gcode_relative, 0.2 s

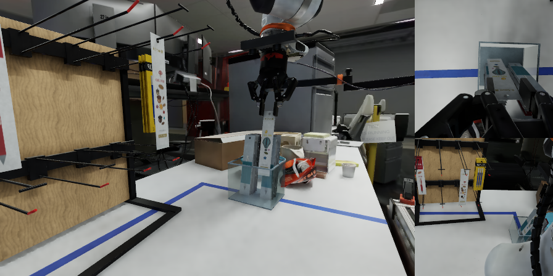R 369 -192 257, 1 24 -97, 100 -4 0, 33. Camera 191 398 267, 54 -83 -13, -84 -54 -2

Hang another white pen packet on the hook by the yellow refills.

G91 G1 X-2.3 Y5.6 Z32.5 A-0.4 B-0.1 C4.6 S0.1
